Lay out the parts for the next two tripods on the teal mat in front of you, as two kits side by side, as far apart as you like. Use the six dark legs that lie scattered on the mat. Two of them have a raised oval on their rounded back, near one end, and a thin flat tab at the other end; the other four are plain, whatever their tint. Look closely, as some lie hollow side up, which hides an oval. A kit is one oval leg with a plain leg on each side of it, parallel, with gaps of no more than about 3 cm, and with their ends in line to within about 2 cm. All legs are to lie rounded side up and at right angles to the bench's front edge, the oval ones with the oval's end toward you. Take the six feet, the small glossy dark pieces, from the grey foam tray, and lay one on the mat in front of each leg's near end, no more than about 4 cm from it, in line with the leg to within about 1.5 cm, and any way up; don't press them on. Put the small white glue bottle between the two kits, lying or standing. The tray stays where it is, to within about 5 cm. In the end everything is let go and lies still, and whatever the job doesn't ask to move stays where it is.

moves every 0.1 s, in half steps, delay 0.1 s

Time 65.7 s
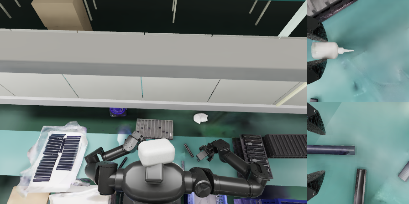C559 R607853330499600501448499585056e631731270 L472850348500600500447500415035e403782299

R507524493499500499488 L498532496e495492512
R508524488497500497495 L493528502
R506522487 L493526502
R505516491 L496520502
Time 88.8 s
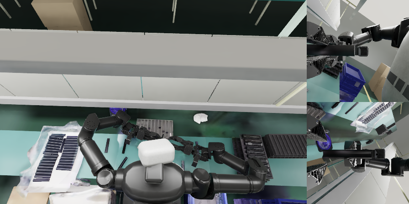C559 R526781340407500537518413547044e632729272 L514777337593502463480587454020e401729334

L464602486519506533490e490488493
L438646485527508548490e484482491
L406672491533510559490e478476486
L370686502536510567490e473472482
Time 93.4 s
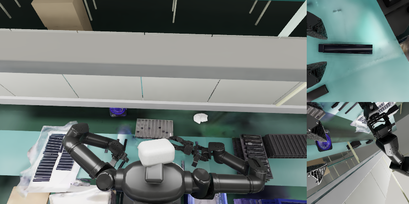C559 R526781340407500537518413547044e632729272 L440853321500600499414500551045e386721322

L503500503
hold
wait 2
L500512503
L501522501
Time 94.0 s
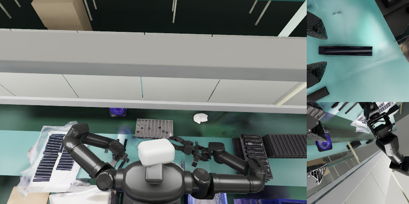C559 R526781340407500537518413547044e632729272 L440853321500600500414500551045e387722322

L501526499
L503524500
L503520500
L501516501
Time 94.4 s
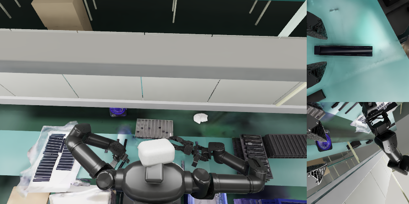C559 R526781340407500537518413547044e632729272 L440858321500600500414500551045e388725324

L501514501
L501510501501500499465
L501508501501500499464
L500504500500498500472
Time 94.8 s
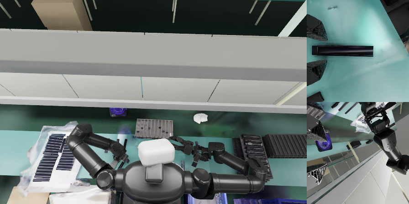C559 R526781340407500537518413547044e632729272 L440860321500600500414500551020e389726324

L500502500500498500490
L500490500500500500489
L500478500500500500489
L500470500
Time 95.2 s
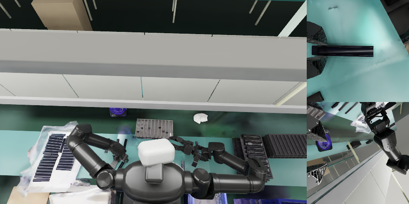C559 R526781340407500537518413547044e632729272 L440859321500600500414500551021e388726324

L500470500
L501474499
L501486499
L501494499
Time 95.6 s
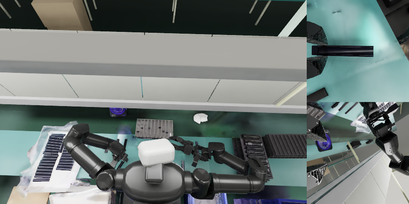C559 R526781340407500537518413547044e632729272 L440854321500600500414500551021e386722322

hold
hold
L496498496497496500490e496496496
L488494487491486495490e483490480
L483486477482470487490e465482458
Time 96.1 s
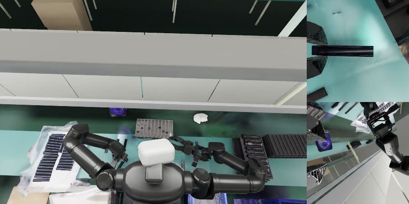C559 R526781340407500537518413547044e632729272 L440853319502600497412503547021e384721319

L487476472476456479490e453478436
L511464475474444466490e446482417
L549448485475434450490e444494401
L587426505475428438490e447512391
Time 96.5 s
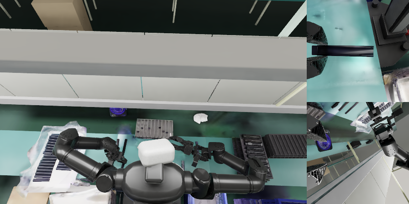C559 R526781340407500537518413547044e632729272 L445845313532593483406533508021e375720305

L618400533479426425490e457534389
L634372566484428413490e467554396
L627348589488434409490e481570410
L603334603492440410490e493578427
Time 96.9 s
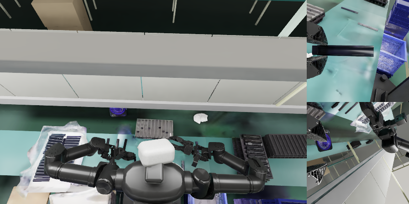C559 R526781340407500537518413547044e632729272 L471819324584555502450577461020e369728285

L578334602497450414490e504578447
L547354588499460426490e509570465
L525386568498472445490e512556481
L511432539498486466490e508534491
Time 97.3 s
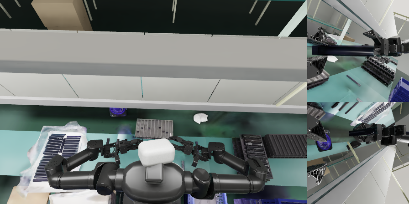C559 R526781340407500537518413547044e632729272 L483788342596506529509587452021e369741276

L502474518501494487490e504516498
L500496506
hold
hold
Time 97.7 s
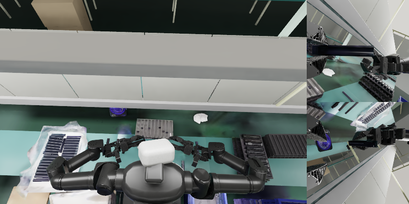C559 R526781340407500537518413547044e631730273 L483785344595500531516587452021e370744275

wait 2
R494504500500496500500e498506511
R480510501497488500500e496516534
R461518505496476499500e488530564
R442522507496466499500e477542592
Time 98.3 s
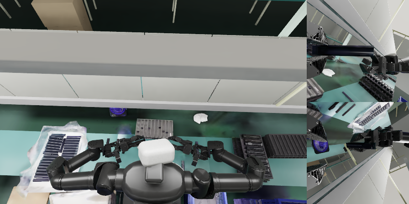C559 R522782339404501528514415550044e630733280 L483785344595500531516587453021e370744275

R430518510497460500500e464548610
R421512507497456500500e449548620
R414500506500456500500e434542621
R414490503504456501500e424536615
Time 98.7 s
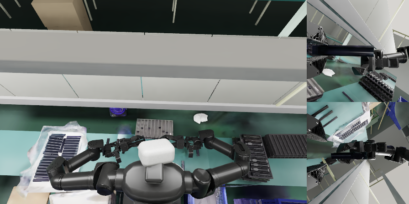C559 R506785339400501497497416554044e621741301 L483785344595500531516587453021e370744275

R419482497506458503500e419530602
R429480498506466503500e422522584
R446482497506474503500e437514562
R467490498504484501500e458508538
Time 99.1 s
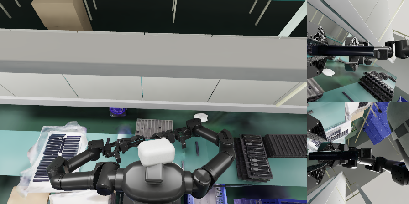C559 R492781337404500471485414548044e608746317 L483785344595500531516587453021e370744275

R486496504e482502514
R497500503
hold
hold
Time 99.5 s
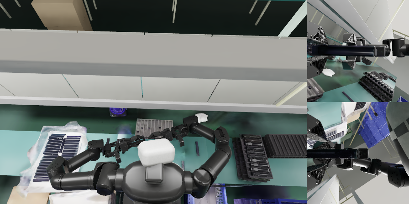C559 R490780338405500469484413547044e604747321 L483785344595500531516587453021e370744275

hold
R487500496
R477500493
R475498489
R477498490
R480498490
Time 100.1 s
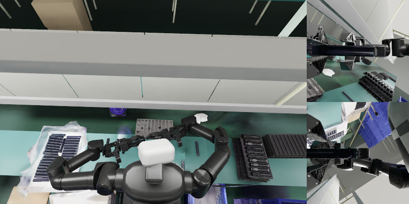C559 R486781337405501469484413547044e603747321 L483785344595500531516587453021e370744275

R484500491499498501464
R490500493499500501464
R494500497500500500472
R497500497500500500489
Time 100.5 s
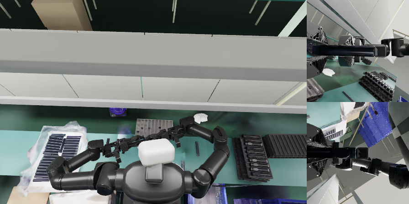C559 R484780336405500469485413547020e603748322 L483785344595500531515587453021e370744275

R499500499500500500489 L500500500499500499525
R499502499500500500489 L499498499499500499525
R507494501 L489494498500500500521
R517486505 L480488495500500500509
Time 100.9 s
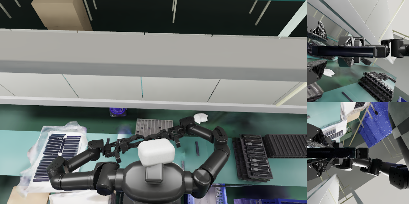C559 R484780336405500469485413547020e603747321 L482784344595500532516587453043e369741277

R525482509 L478484491
R525484509 L479486487
R523486507 L481488488
R513492506 L490496491
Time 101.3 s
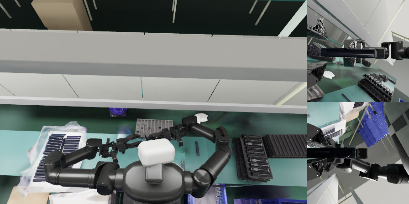C559 R489776337405500469485413547020e605745321 L478780343595499532517587453045e368730282

R506498503 L497504495
L500504497
hold
R507522495502498491490e503494500
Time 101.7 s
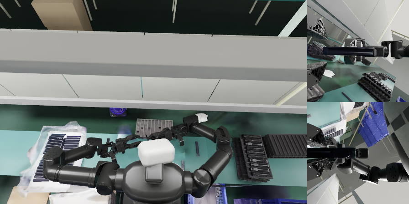C559 R489776337405500469485413547020e606744320 L478780342595500531516587453045e368726285

R525580487513496471490e510484498
R558654480524492446490e521472492
R609706480531488426490e529460486
R665730492536488412490e536452478
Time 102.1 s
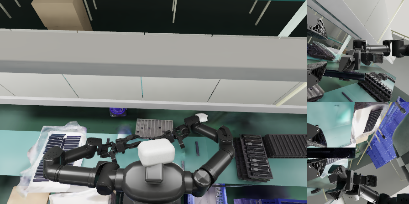C559 R501805334414538467452418532020e609739318 L478781342595500531516587453045e368726285

R717720512540490404490e541448469
R755688527541490403490e542448462
R767640538540492410490e539452460
R750592541535494422490e535460458
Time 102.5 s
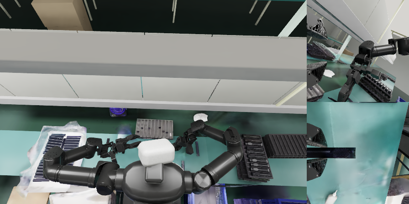C559 R552846340464592483407464508020e617730312 L478781342595500531516587452045e368726285

R713550538530498436490e528470463
R659522529524498452490e522476469
R593506516514498472490e512486481
R533502505505500491490e504496493
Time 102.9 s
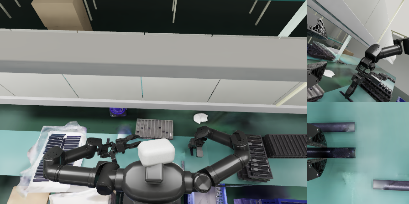C559 R586853346499600500400499503020e621725306 L478781342595500531516587452045e368726285

R506500500
hold
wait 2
L499512499500502506500e500494506
L491548495498508523500e504478517
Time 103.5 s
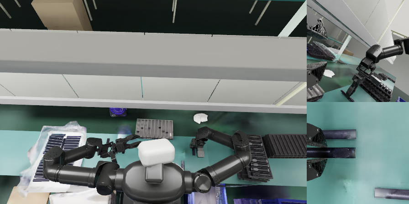C559 R587853346500600500400500503020e622725306 L478781342595501531515586452045e368724286

L475594489500516545500e509454535
L454632486501522565500e516438554
L431658484500530581500e528428574
L407666487502538588500e542428591
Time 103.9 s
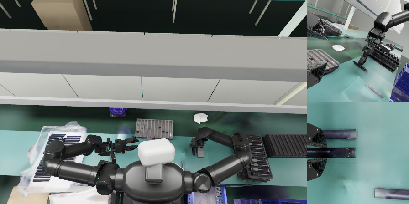C559 R587853346500600500400500503020e622725306 L469807338589542517470583452045e372715296

L389660495504544592500e558436606
L383644508505546590500e576448613
L392620524509548586500e590464615
L410598538511550577500e598482609
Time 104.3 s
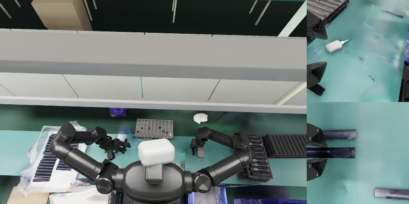C559 R587853346500600500400500503020e622725306 L445838339547588497415545473045e385705316

L439574547512548564500e602500599
L469558553513544555500e598512585
L494544546514538542500e587518567
L512530535510528528500e568518547
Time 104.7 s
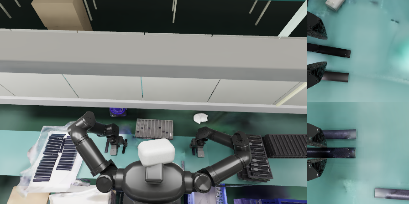C559 R587853346500600500400500503020e622725306 L435850349507600498400507504045e402705332

L511518521505518515500e543512527
L508506512503508505500e519506512
L502502507
L502500504
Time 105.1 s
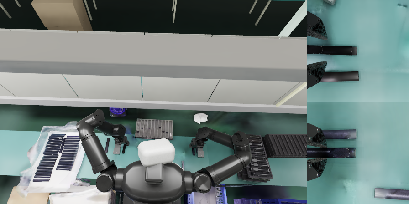C559 R587853346500600500400500503020e622725306 L437853351500600500401500511045e409707337

hold
L502498504
L502498504
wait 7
R500510500 L501512499
R501518501 L501524499
R501524499 L501532496
R501524499 L501532496
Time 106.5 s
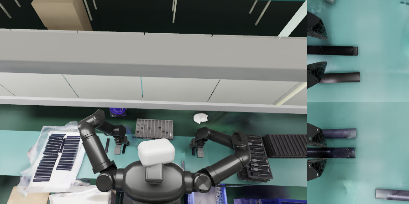C559 R587855347499600501400499503020e621726307 L437856352500600500401500512045e410709338

R501516499 L501522496
R501512499 L500514497
R500512500 L500512500
R501512499499500499514 L501512499500500500464
